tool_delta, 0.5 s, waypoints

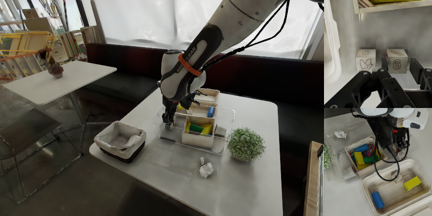R 3 500 603, -8 100 3, -39 0 -92, 39. Camera 542, -4 56 83, 100 7 0

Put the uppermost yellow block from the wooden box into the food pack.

R613503434496508507533
